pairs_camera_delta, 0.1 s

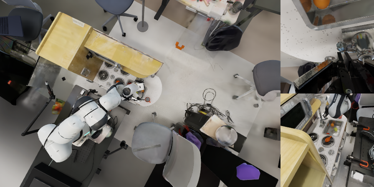R 23 -114 1202, 38 -28 88, -74 -66 11, 10. Camera 1275, 0 -8 -100

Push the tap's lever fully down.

position x=-4 y=+8 z=+3 rotation rx=+1.1 ry=+0.5 rz=+0.0 grip=-1
